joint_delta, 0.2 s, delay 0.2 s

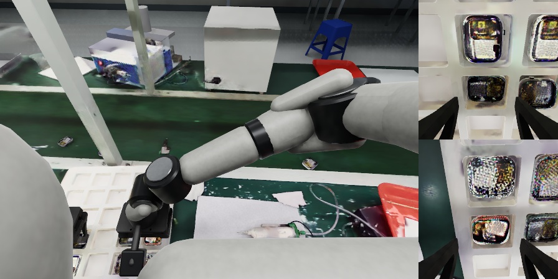R joints -63 -8 -98 -97 -27 14 -69, 250 201 57, -1 1 -100, 0 100 1, 62. L joints -69 85 -103 -101 -86 -39 -8, 243 396 51, -1 -1 -100, -3 100 -1, 57. Torso joints 600. Base. Camera 63 60 580, 69 0 -72, -1 -100 0

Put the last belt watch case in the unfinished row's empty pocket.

R472606514407530605505502 L485517515563432475602513 B500500500
